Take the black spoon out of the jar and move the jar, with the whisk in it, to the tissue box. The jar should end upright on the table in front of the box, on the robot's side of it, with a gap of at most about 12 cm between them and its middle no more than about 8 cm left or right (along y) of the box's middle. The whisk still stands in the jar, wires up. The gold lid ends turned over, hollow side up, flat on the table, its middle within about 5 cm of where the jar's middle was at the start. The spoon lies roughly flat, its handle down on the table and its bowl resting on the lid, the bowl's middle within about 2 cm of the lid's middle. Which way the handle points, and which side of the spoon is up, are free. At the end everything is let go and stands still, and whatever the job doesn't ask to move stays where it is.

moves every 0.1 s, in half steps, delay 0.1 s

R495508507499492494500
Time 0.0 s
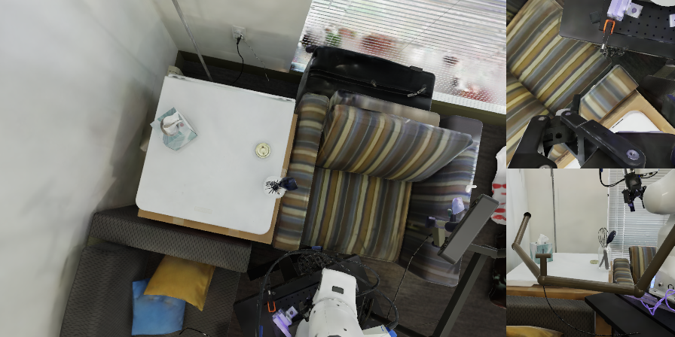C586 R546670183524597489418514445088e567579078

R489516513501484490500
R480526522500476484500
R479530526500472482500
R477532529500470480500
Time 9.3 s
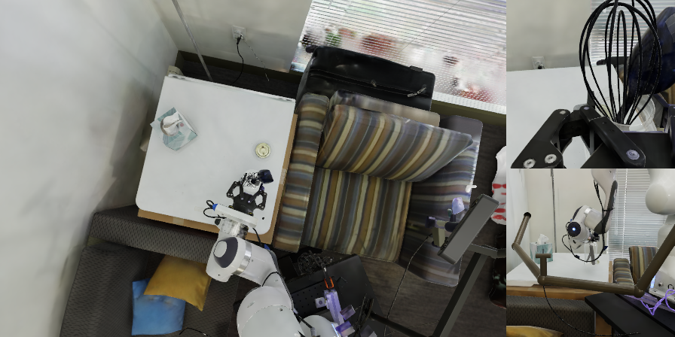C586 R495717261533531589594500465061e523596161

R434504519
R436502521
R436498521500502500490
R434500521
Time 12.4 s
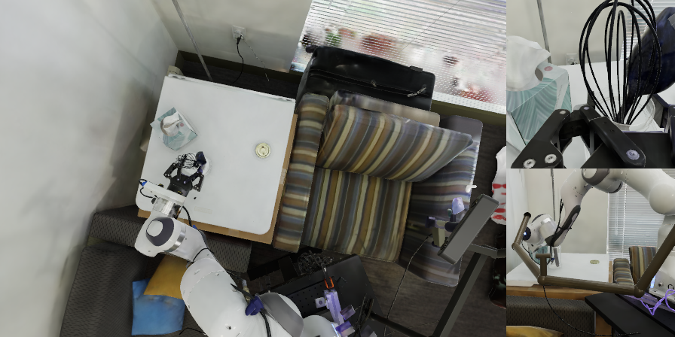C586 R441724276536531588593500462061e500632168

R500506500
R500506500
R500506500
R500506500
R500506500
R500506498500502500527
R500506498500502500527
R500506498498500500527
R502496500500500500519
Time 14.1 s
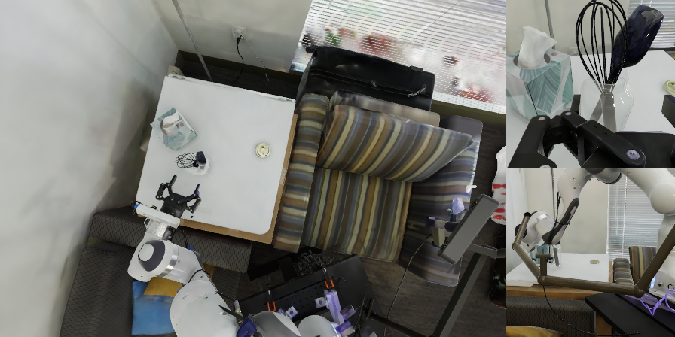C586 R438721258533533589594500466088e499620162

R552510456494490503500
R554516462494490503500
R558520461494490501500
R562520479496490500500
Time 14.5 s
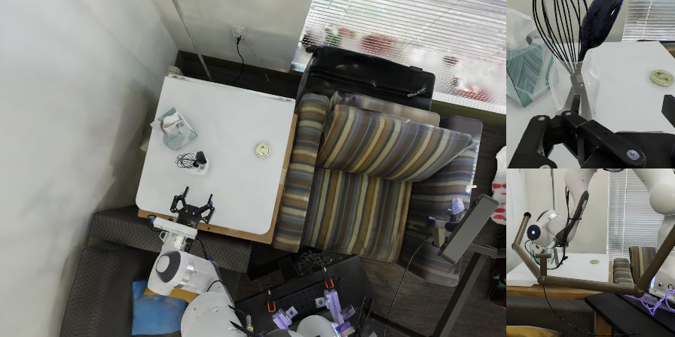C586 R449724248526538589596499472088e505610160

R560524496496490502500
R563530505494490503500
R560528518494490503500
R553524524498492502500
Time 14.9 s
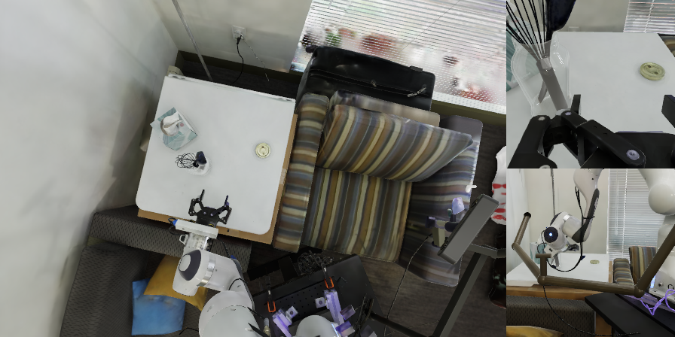C586 R462730247520541589598499478088e511605161

R552528531498492500500
R550532535496492500500
R548530539496494502500
R547530543496494502500
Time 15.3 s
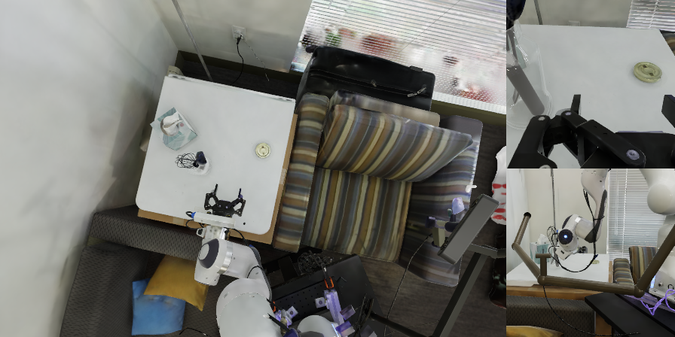C586 R474736254516544589599499483088e515605165

R543530542498492500500
R543532542498492500500
R545530541496494502500
R545530543496494502500
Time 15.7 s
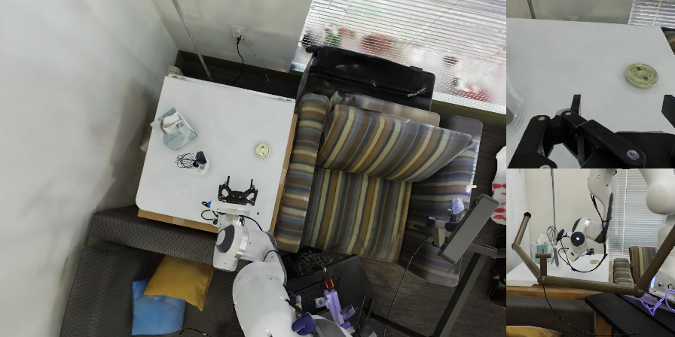C586 R484742262512546588599499487088e519608170

R545528543498494502500
R545532541498494502500
R538530538496494500500
R532524535496494500500
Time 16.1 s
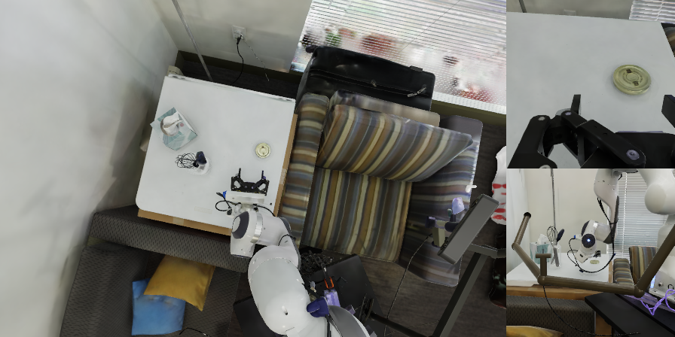C586 R495748271508548587600499491088e523612175

R525518527
R519516522500496502500
R512512515
R509508513498496500500
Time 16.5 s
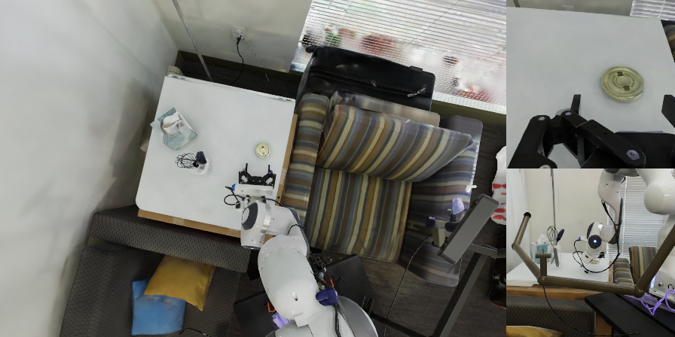C586 R501752276506549587600500494088e526616179

R509506511
R509506513
R507508511
R505508510
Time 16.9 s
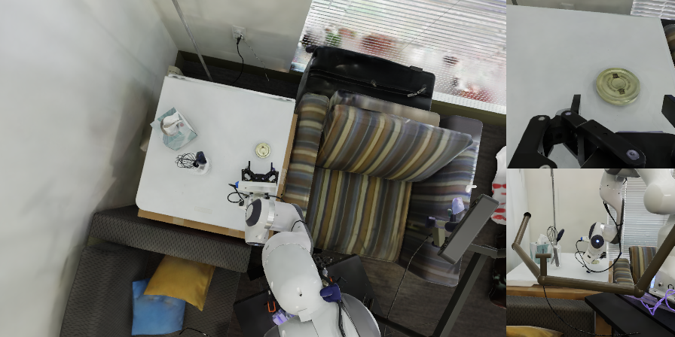C586 R503753278505550586600499495088e528617180

R505506510500498502500
R507506509
R505504506
hold
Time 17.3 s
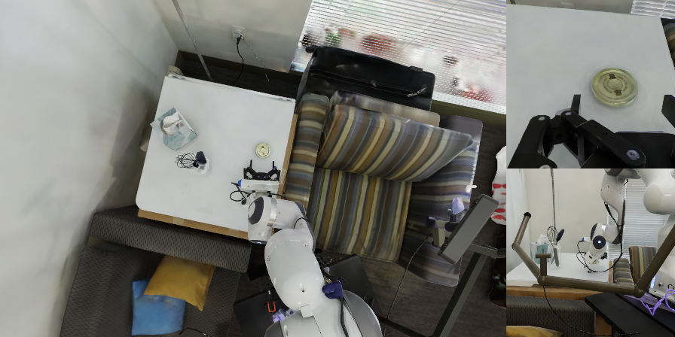C586 R505755280504550586600500495088e529618181

R494500501
R496500502
hold
hold
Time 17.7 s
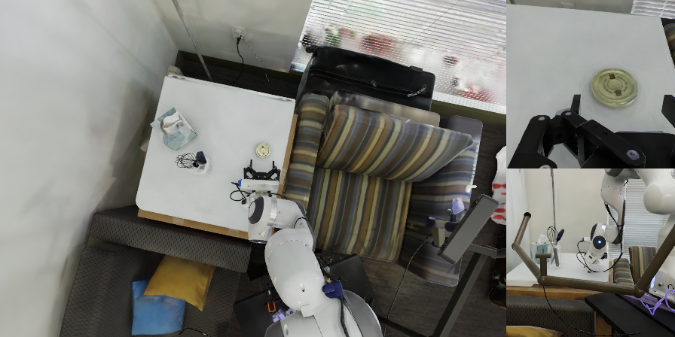C586 R505755280504550586600500495088e529619181

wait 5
R502510516
R503518532
R504526540
R504522534
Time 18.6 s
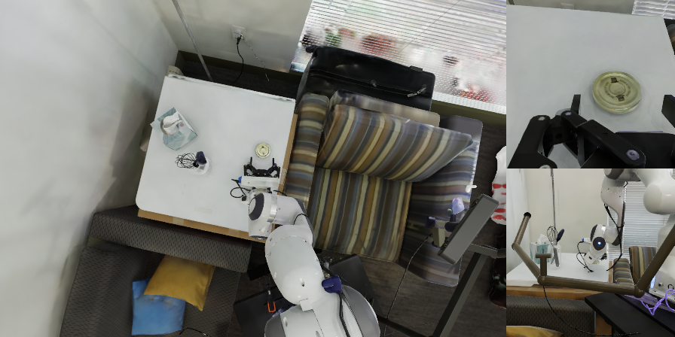C586 R505757284504550587600500495088e529622183

R501516526
R500512522
R502508516
R501506512
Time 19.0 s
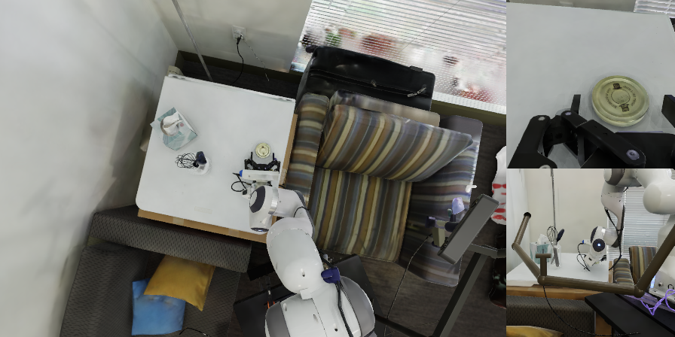C586 R505760289504550587600500495088e530628185

R501506510
R501508512
R504508514
R504508514
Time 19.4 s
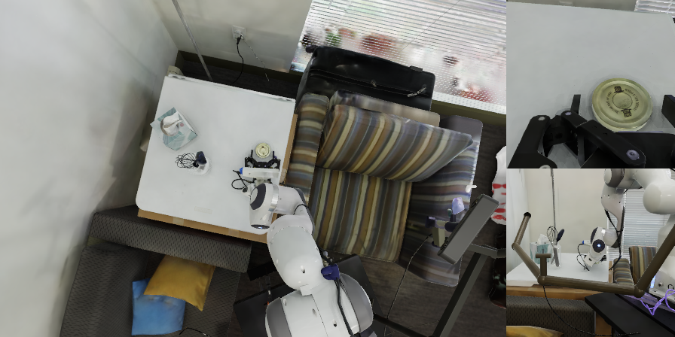C586 R506762291504550587600500495088e530630186

R501504510
R500502504
Re490500497
Re490498497
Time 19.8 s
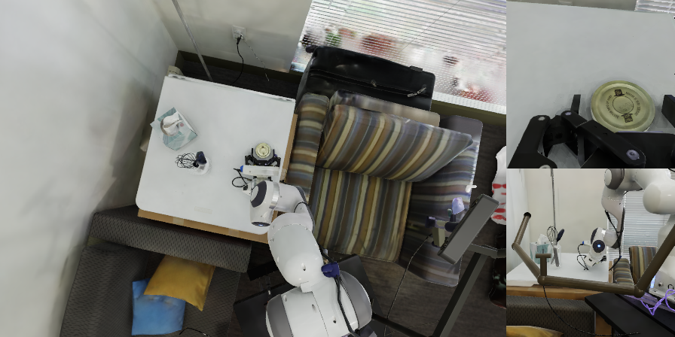C586 R506763293504550587600500495088e530632186

hold
hold
hold
hold
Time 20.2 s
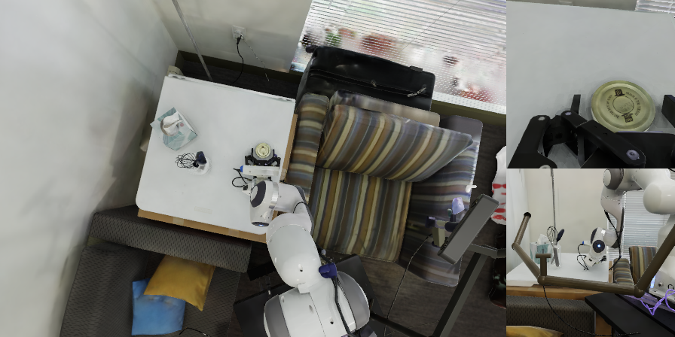C586 R506763293504550587600500496088e529632186

hold
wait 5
R500500500500498500460
R500500500500498500460
R500498500500498500460
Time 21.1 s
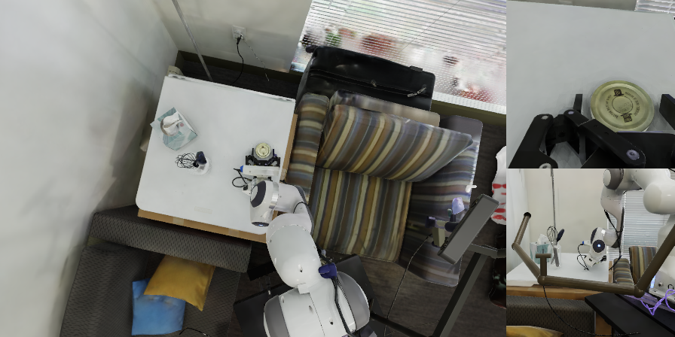C586 R506763293504550586600500496079e529631186

R500498500500500500460
R500500500500500500460
R500500500500500500460
R500482500500500500460
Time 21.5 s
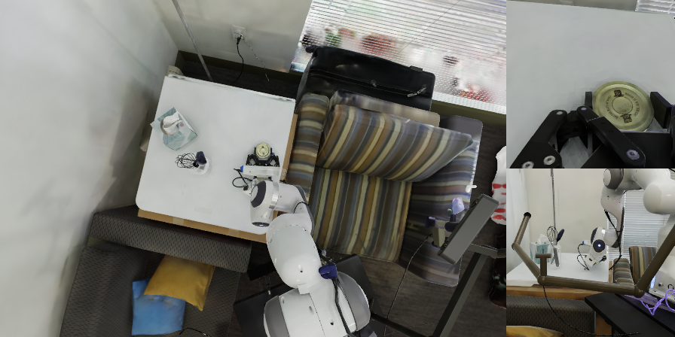C586 R506762293503550586600500496065e529631186

R500464500
R500452500
R502458498
R502482498
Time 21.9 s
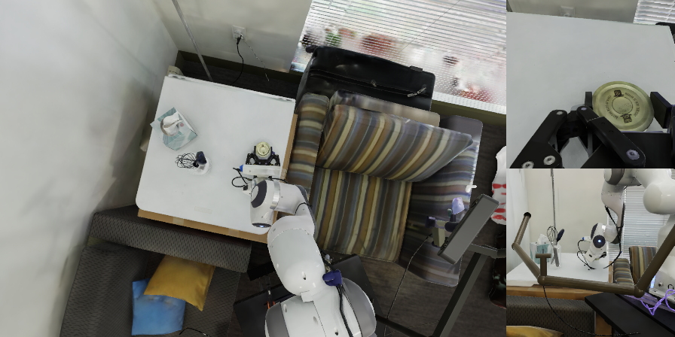C586 R506755293503550587600500496065e530626184

hold
hold
hold
hold
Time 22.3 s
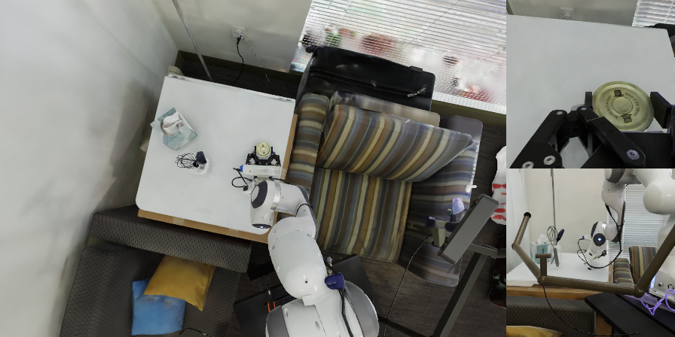C586 R506754293503550586600500496065e530624184

hold
R499500494492500499490
R499500488482502500490
R500494482470504499490
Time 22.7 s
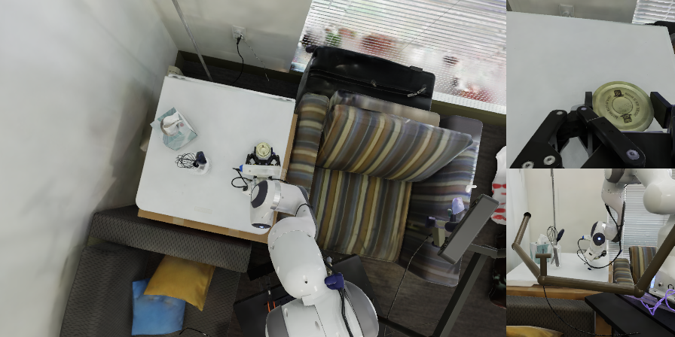C586 R506754292504554584600500496065e530624184

R502490480466504498490
R501494474464504498490
R499496472464504498490
R499500474468504497490
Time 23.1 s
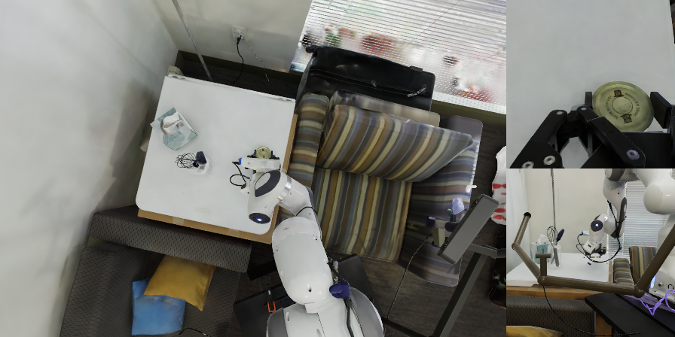C586 R506753287506572569600498494065e530621183

R500496484476502499490
R502496484478502498490
R504496485480502500490
R504496477472502499490
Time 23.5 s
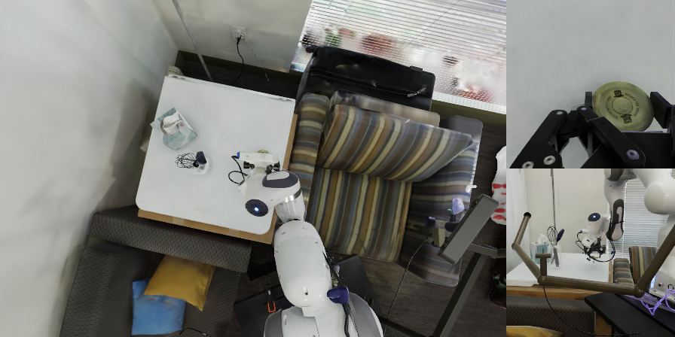C586 R506753284508583555600496492065e530619182

R501496472466504498490
R498494466458504499490
R498492466458502499490
R499494470462502500490
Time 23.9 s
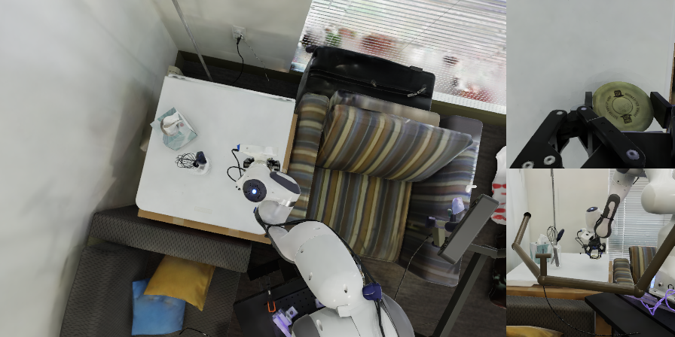C586 R506752279511594533599492491065e542616183

R497494474462504500490
R495494474462504500490
R495494476462504498490
R497494474462504500490
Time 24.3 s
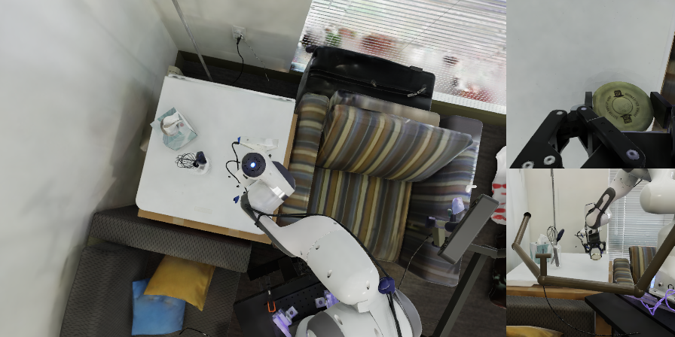C586 R506751272512599506599488491065e548619185

R497496474462506502490
R497494476462508504490
R499496474464510506490
R495498474465512508490
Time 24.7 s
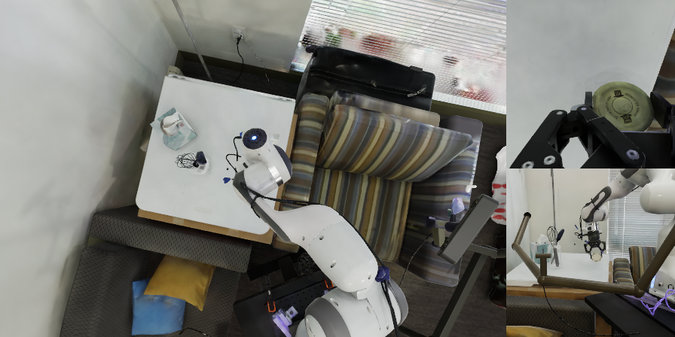C586 R506750266510597478599487489065e549628189

R497498474467514510490
R497500474469518511490
R499502472471520511490
R499504472473522513490
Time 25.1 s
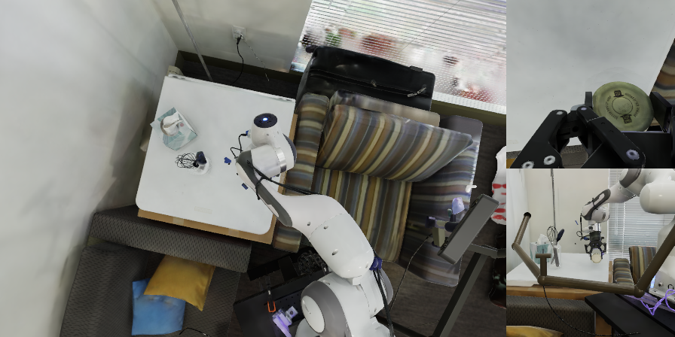C586 R505751259499589455597490480065e549639192

R497504474473522515490
R497504474478524517490
R497506476480526516490
R497506474480528516490
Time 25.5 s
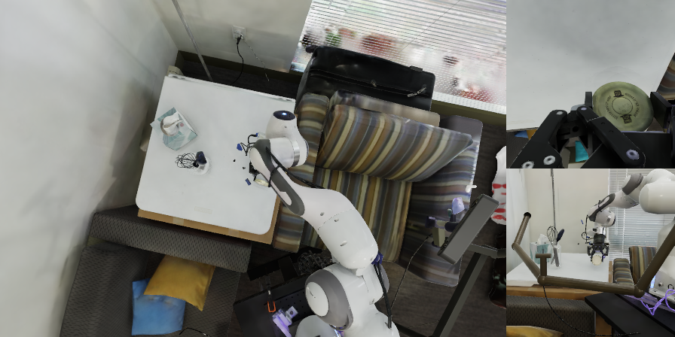C586 R505753253481578441593496465065e553648193

R497508472480528516490
R497508472480528516490
R495508474481528514490
R498506478483524514490e536504496
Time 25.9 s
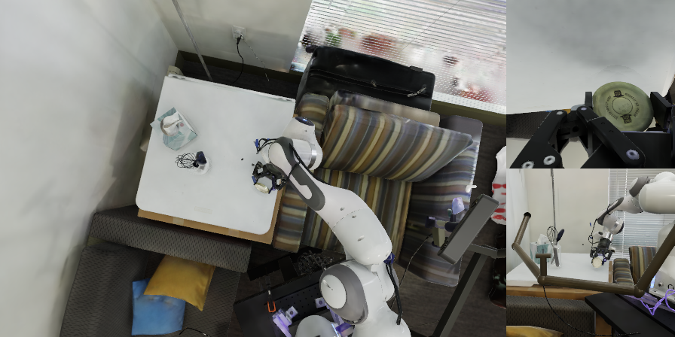C586 R504754247460565436584499446065e562651192

R496506480485522514490
R499514492491514507490
R504524502496506502490
R503518506
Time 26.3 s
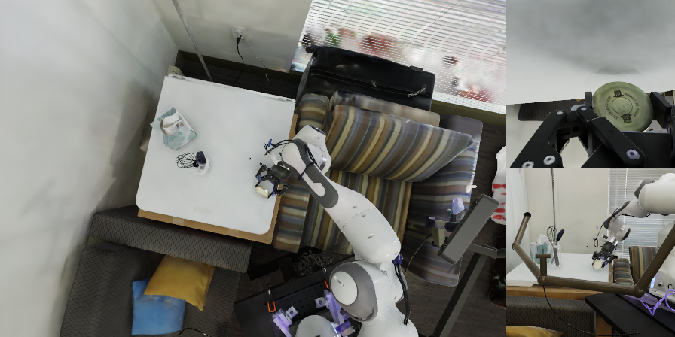C586 R504757244447555436577500436065e568654192

R507510509
R511506513
R513510513
R509510509
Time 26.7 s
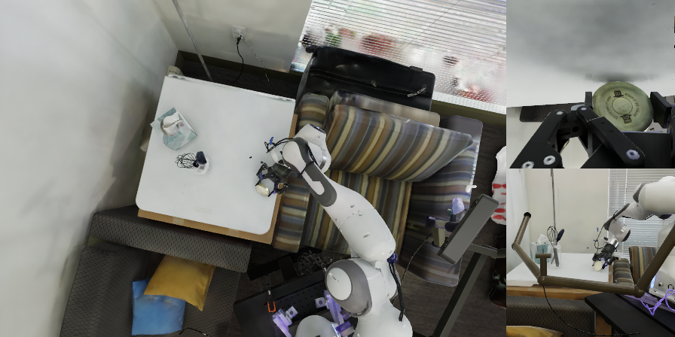C586 R505759245446555436576500436065e566658192

R509514509
R511518511
R513522513
R514526515
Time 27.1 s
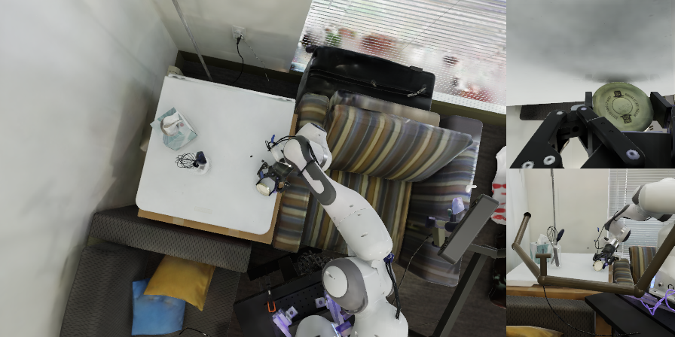C586 R505759246446554435577500436065e565660192

R511524511506500497490
R511522509506500495490e490502501
R509522507506500495490
R509520505506500495490
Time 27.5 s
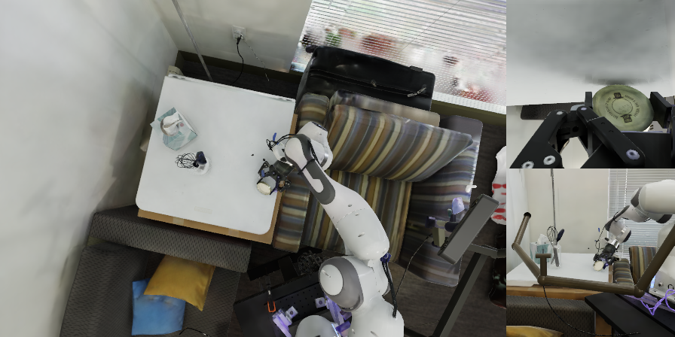C586 R506760247446554435577500436065e564662192

R507520505
R506518503
R506518503
R506518503
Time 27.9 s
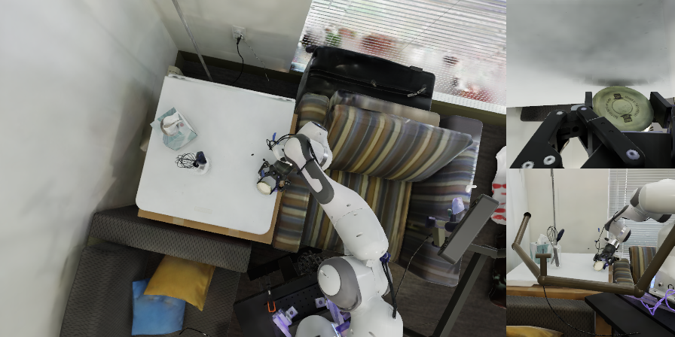C586 R506760248446554436577500436065e563662192

R506518503
R506518503
R506516503
R506516503
R506518501
R506516501
R506516501
R506516501
R506516501
R506516501
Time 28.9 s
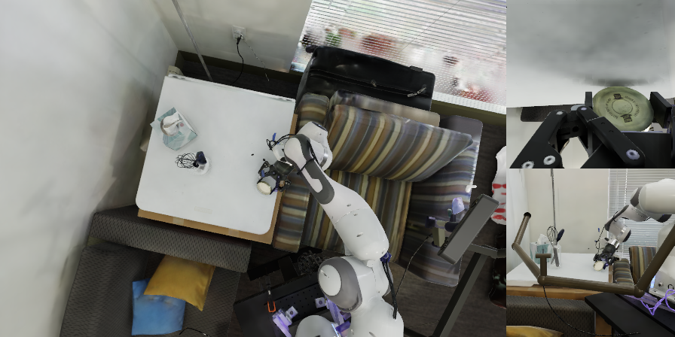C586 R506760248446554436577500436065e563662192

R502508502502500498523
R500500500500500500523
R500500500500500500523
R500498500500500500515
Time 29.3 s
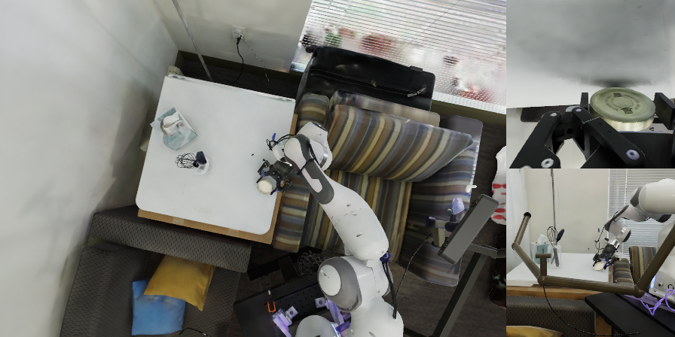C586 R506760247446555436577500436078e563661192

R505472510500500500505
R510450517
R505418532500504502500
R498408536500508504500
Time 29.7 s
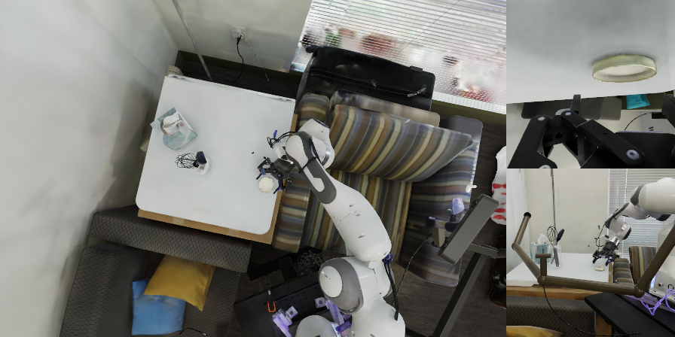C586 R507754250446554436576500435088e564659192

R470414539499514506500
R446424540499520510500e498468500
R426438542499524512500
R424442542501526512500
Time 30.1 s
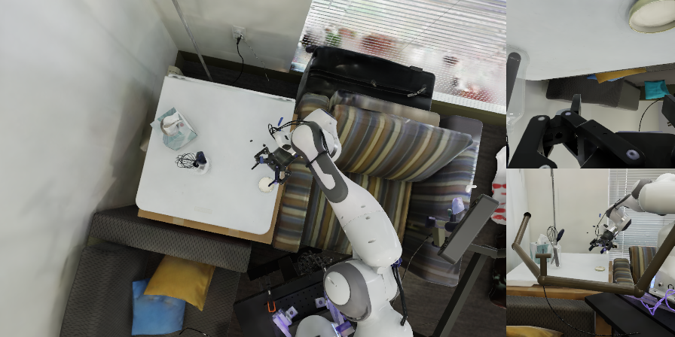C586 R499737259435550443568505427088e564652192

R424440542501526512500
R426438540499526512500
R426438542499526512500
R424440544501526512500
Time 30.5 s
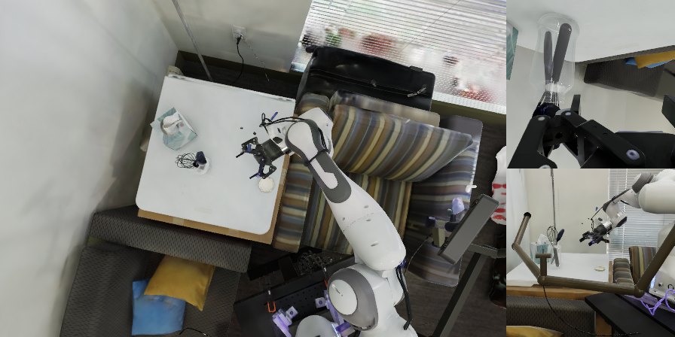C586 R482724268421544457552511415088e564646192

R428444540501526512500
R432444538499524512500
R449456530499518510500
R462466522501514506500
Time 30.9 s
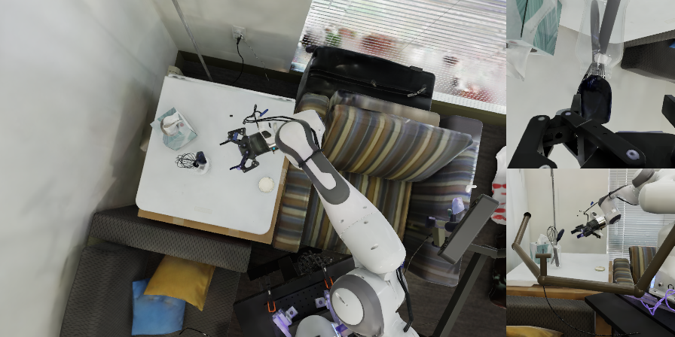C586 R467712277411536472535515408088e563642192

R483482512500508502500
R496492502
R504498500
hold
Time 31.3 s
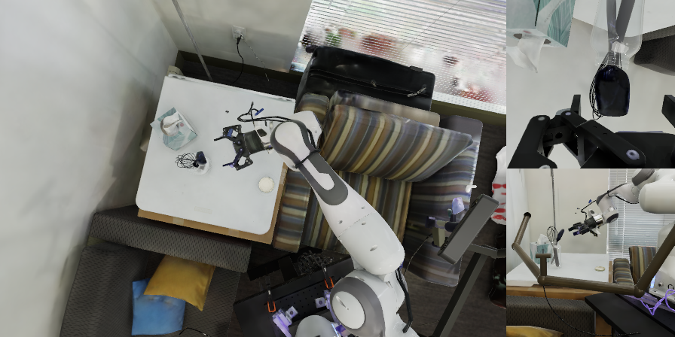C586 R463709279409535476531515406088e563640192

hold
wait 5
R479506494500498500500
R459512488500496500500
R444516488500494500500
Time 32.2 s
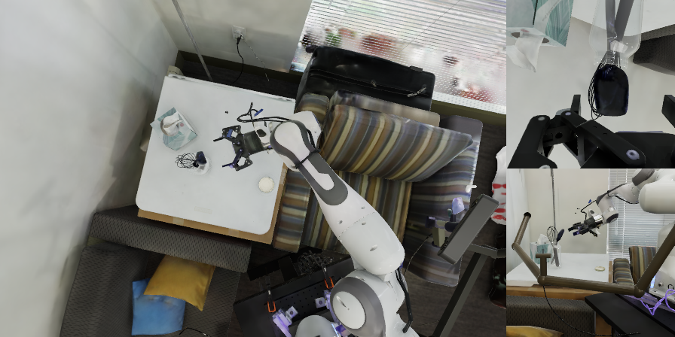C586 R461710278410535475532515406088e562641192

R453516495
R468512497500498500500
R477508496
R482506498
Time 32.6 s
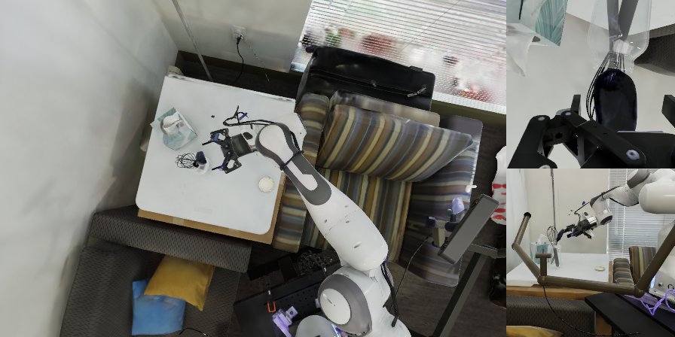C586 R452712276410535472535515407088e556644192

R482506498500498498500
R486506500
R484506500
R486506500
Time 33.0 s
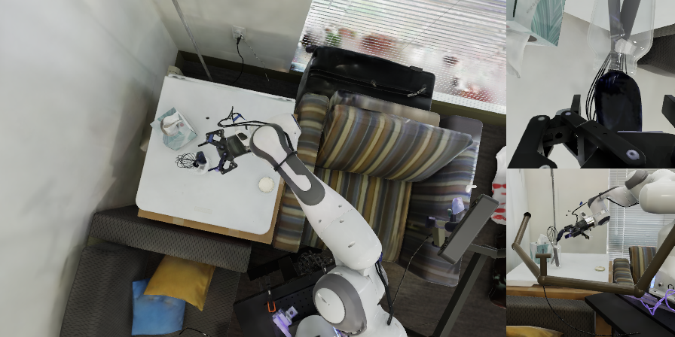C586 R449713275411535471536515408088e554645193

R486506500
R486506500500498500500
R488504501
R496504502
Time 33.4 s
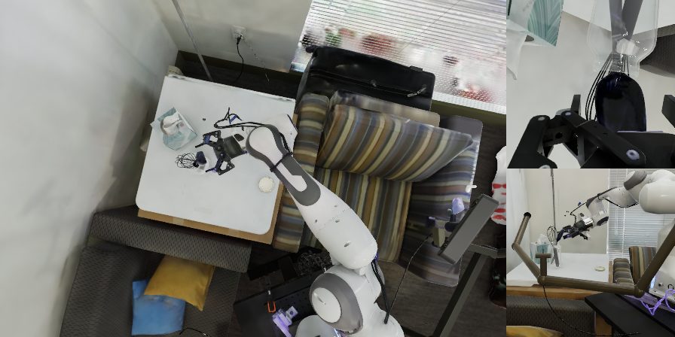C586 R446714274411535470537515408088e552646193

hold
hold
hold
hold
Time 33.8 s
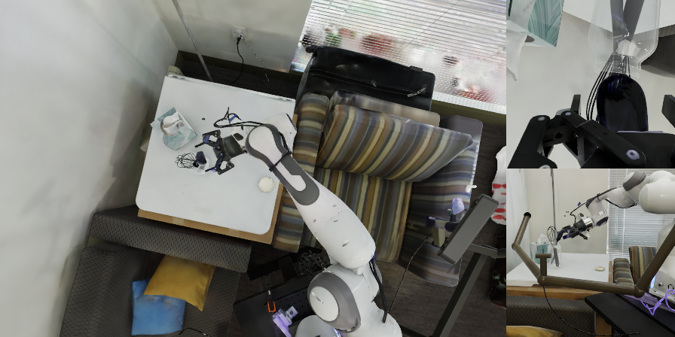C586 R446714274411535470537515408088e552647193

hold
R498500500500500500460
R498500500500500500460
R500500500500502500460
R500498502500502500460
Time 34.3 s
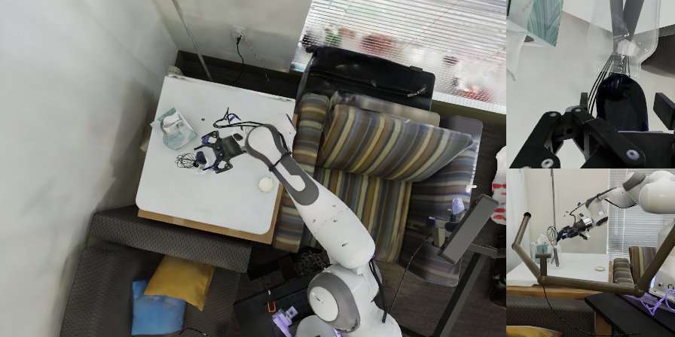C586 R446714274411535470537515408069e552647193

R500498500500500500460
R500496500500500500460
R500498500500500500460
R500498500500500500460
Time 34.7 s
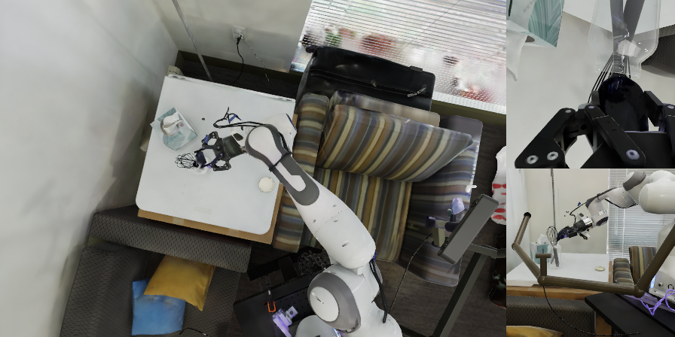C586 R446714274411535470537515408052e552646193

R504480498
R506462495
R511438493
R513430493
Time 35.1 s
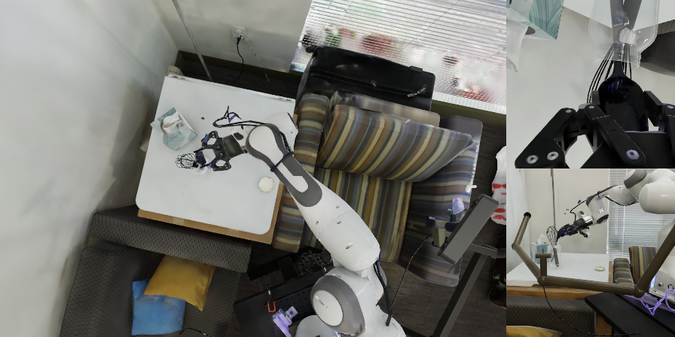C586 R447709274411536470537515408052e553642192

R515428492
R515428492
R519428492
R523428493
